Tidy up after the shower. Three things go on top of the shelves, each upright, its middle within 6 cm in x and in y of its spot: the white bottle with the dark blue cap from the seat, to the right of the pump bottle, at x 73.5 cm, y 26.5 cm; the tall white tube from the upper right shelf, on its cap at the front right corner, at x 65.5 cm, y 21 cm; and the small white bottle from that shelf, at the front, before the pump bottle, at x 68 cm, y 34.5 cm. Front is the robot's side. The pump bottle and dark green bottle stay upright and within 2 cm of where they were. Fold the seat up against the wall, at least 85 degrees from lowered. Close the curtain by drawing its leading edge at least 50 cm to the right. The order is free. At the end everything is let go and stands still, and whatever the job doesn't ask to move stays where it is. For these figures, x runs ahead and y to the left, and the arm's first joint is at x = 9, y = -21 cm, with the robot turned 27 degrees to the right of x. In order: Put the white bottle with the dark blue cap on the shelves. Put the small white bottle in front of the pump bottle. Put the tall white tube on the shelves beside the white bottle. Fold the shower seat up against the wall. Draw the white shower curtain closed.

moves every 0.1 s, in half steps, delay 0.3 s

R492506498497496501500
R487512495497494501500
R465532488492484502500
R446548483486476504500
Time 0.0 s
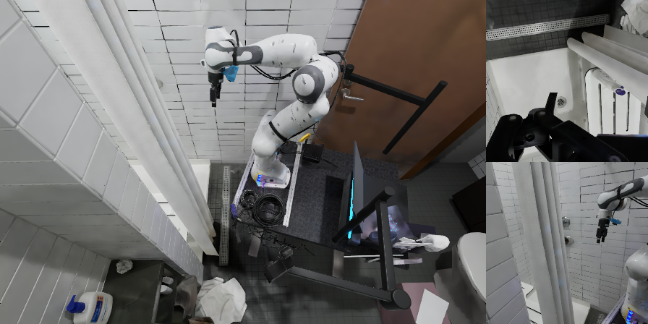C556 R464704478493597478487477404085e561622420

R448546486486480504500
R441554487485476503500
R437556487484474505500
R430558487483470507500
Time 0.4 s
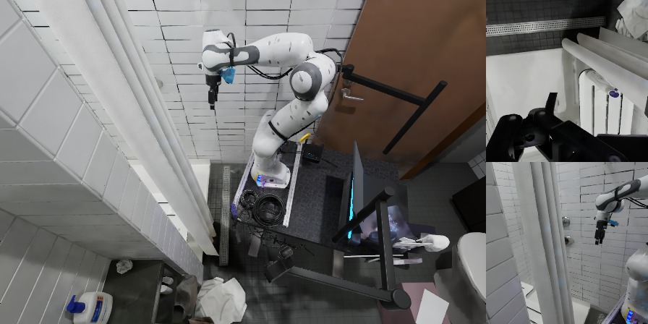C556 R459709475495596473495473404085e557620423

R425562487484470509500
R423566486484468509500
R423568486485468508500
R442548494490476506500
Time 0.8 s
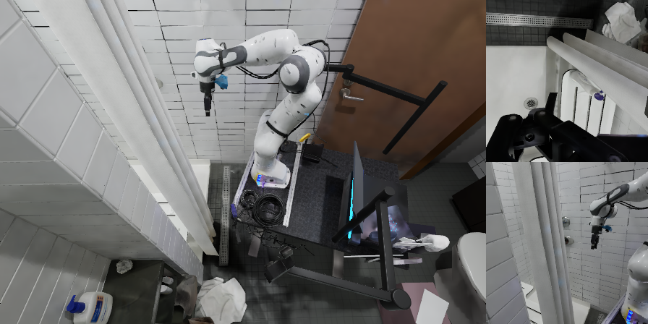C556 R451718471497593465509465407085e547617429

R444550495490478506500
R441552491488476510500
R433558485486472513500
R446548491490478510500
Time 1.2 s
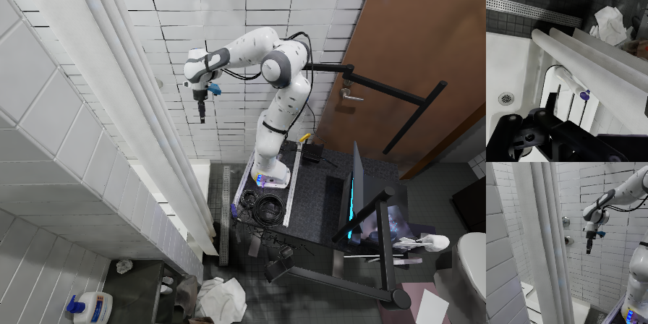C556 R443727467500591458522459412085e533616433

R446554491491478509500
R442560490492476511500
R436566484488472514500
R447554490492478511500
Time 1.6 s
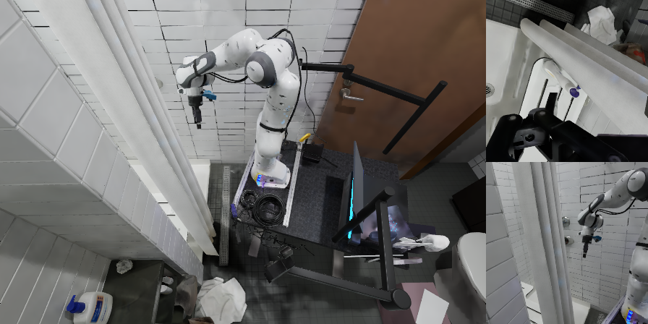C556 R436735463501588452534454418085e520616435

R447560490492478511500
R442562485491476513500
R437568478489472517500
R448556483492478511500
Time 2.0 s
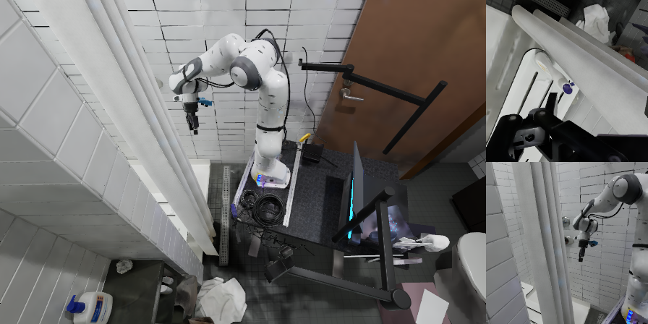C556 R430743460502585447545452425085e506618434

R449560482491476513500
R447564481488476514500
R441568475486474518500
R452554484488480514500
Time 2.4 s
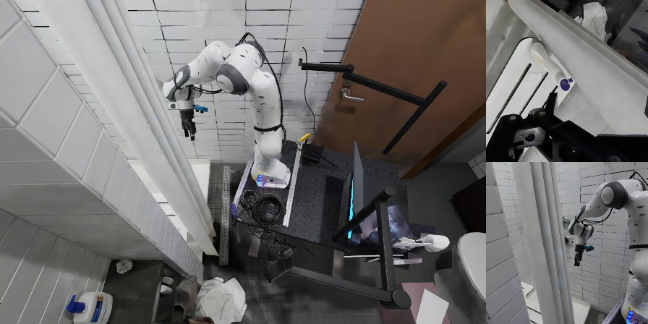C556 R423752455504583444556452433085e494623434

R453558482485478515500
R450560478484478517500
R444566473481476519500
R454552480485480515500
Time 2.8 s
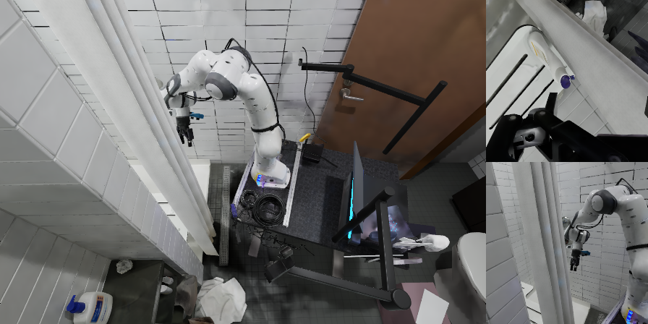C556 R417762451505580441566453442085e483629434

R453558477484480517500
R450560475483478518500
R445566471480476521500
R455552478483482516500
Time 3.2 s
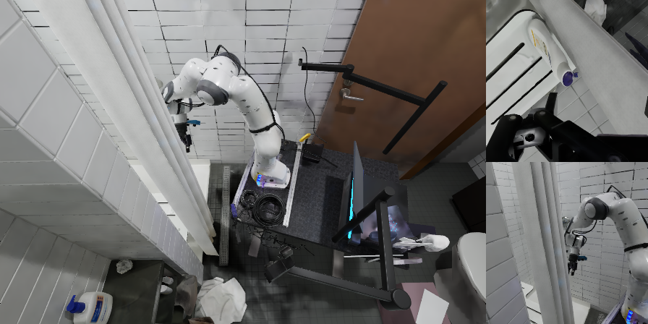C556 R412771447506577437575455452085e474636435

R455558478483482518500
R452560475482480520500
R447566467481478524500
R456550477483482518500
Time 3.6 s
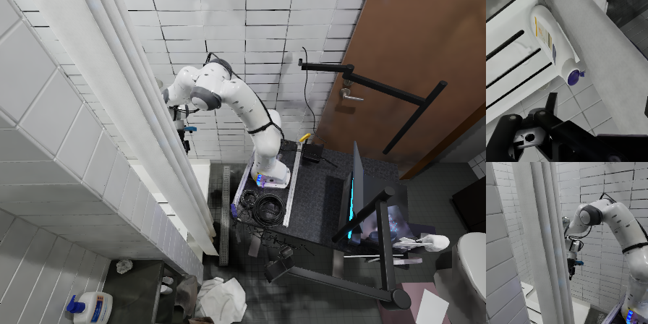C556 R407780443507574433583458463085e467644437

R455556474482482520500
R453560473482482522500
R448566466478480524500
R447576463477478526500
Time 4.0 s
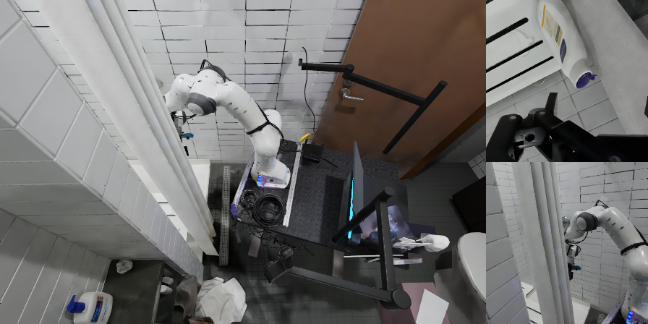C556 R402790438508570429589463474085e461653440

R446580460477478526500
R446582460479478527500
R446580460478478529500
R448578461478478529500
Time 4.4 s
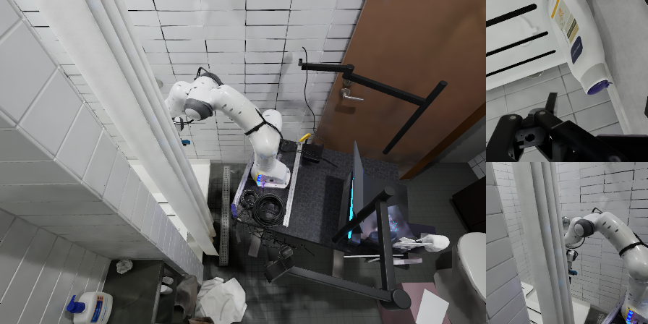C556 R397800433509565425595472486085e456664442

R452570463478480529500
R460552474482486522500
R464542479482488520500
R466532482485490519500
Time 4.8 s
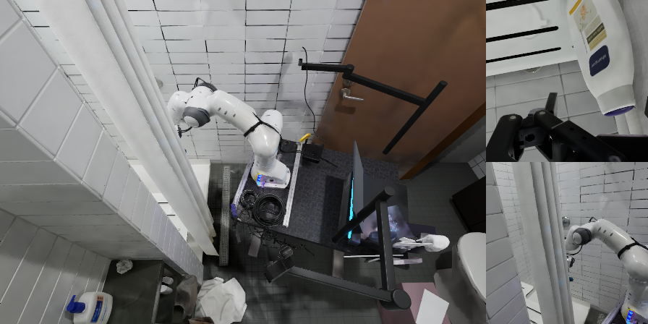C556 R392812426510561421598483499085e452677445

R468526483486492518500
R474522486487492516500
R477518488489494512500e504546527
R481516490489494512500e506542528
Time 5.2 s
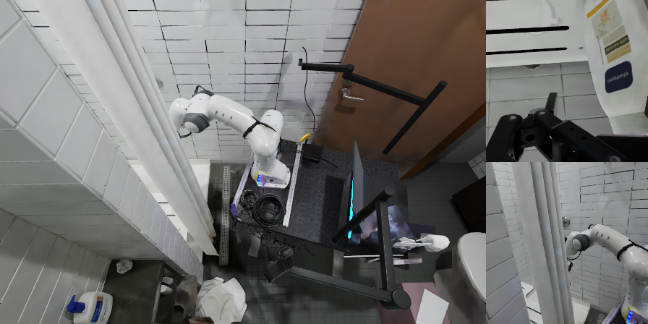C556 R389819423510558419599490506085e450686446

R484512496491496509500
R487512500493496510500
R487514500495494509500
R487516495494494511500
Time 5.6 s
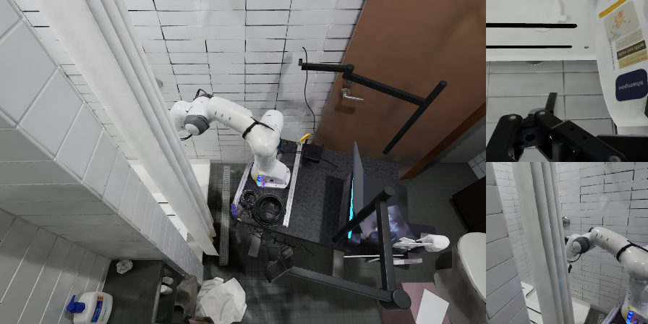C556 R387821420510555417600494508085e450691448

R489512494495494509500
R492508498496494507500
R495504502497496505500e508516520
R495500504e508512520
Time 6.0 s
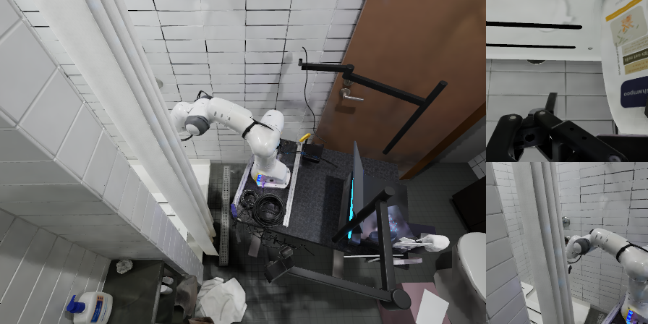C556 R386823419509554416600497509085e450694449

R495498504
R494500506
R495502504
R496504500
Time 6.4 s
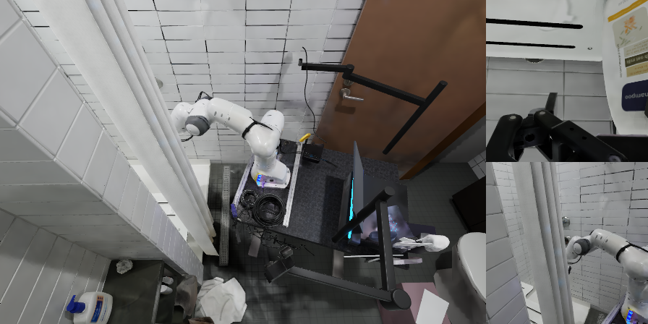C556 R386823419510553416599499511085e451695450

R496504498
hold
hold
hold
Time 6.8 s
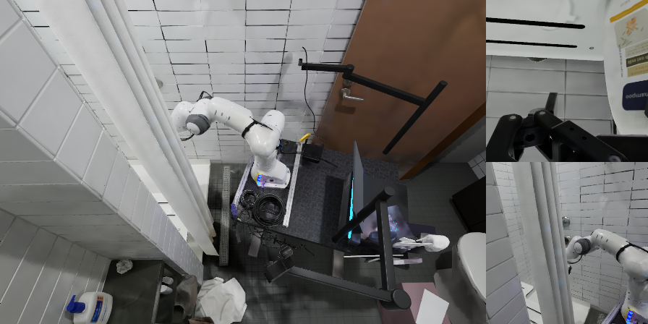C556 R385824420509553416599500511085e451696451

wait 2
R506498510498504499500
R510498519498506499500
R522494544494518499494
R536492564489526499494
R534490552489524499500
